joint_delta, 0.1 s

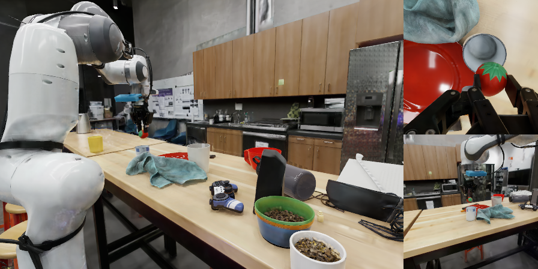R joints 10 8 21 -96 -2 106 29, 537 298 174, 0 1 -100, -2 100 1, 36. Camera -168 -470 295, 84 51 -15, 52 -86 -4

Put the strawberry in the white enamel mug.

R505477504456503514520464
